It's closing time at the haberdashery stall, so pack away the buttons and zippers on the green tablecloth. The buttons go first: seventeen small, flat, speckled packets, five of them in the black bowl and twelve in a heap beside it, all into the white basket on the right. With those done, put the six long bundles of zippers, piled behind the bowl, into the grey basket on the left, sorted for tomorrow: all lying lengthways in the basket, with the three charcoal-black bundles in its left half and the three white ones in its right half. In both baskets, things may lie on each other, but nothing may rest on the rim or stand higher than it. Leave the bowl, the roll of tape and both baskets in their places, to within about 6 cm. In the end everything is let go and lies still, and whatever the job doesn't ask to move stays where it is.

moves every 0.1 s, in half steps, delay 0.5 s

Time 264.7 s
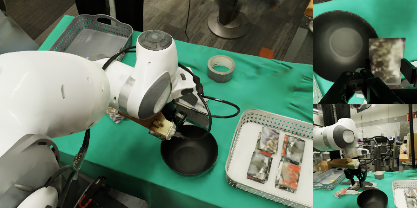C555 R509704371507600500414506551047e452577285

R673516516495490507490
R671534520497492506490
R670548524497492506490
R650568528499494508490
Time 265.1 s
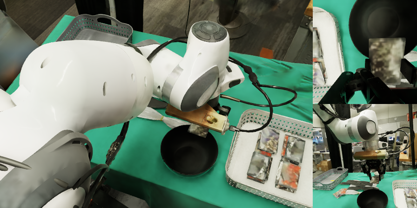C555 R536698370508600500409507541047e461578291

R632582534501494510490
R599592538501494510490
R576596538503494508490
R546588537505494508490
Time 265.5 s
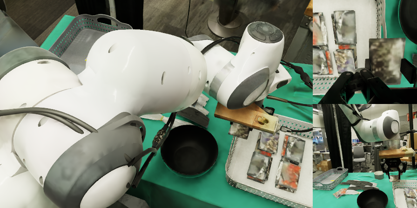C555 R564700368509600498408509539047e475582302

R526578537507494505490
R510558533507494505490
R501542530507496505490
R488520523509496505517
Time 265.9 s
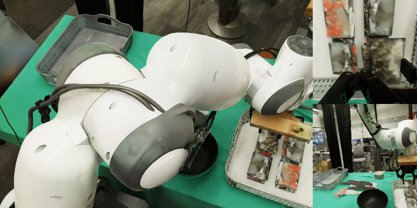C555 R584712368508600496408509539047e490592312

R480506518508496503517
R478496516508496503517
R478492516508496503510
R476494517507496505500
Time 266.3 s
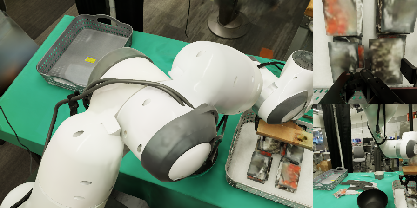C555 R589725369507600494408508538047e498599317

R475494515507496505500
R475494515507496505500
R475494515507496505500
R477494514506496503500
